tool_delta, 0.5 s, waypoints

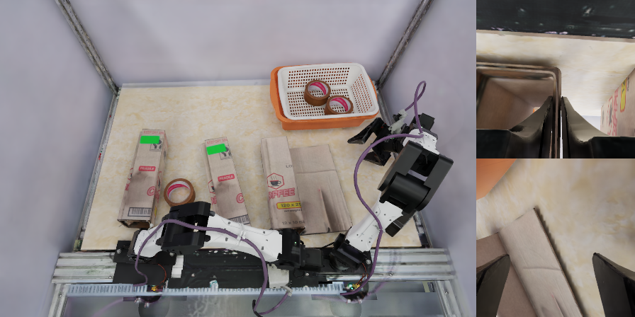R 404 887 534, -42 71 57, 66 67 -35, 86. L 87 912 240, -1 93 37, -100 1 -7, 7. Camera 961, -2 87 49, 100 3 0

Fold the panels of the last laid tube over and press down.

R500500500500500500501 L504502505499501502493
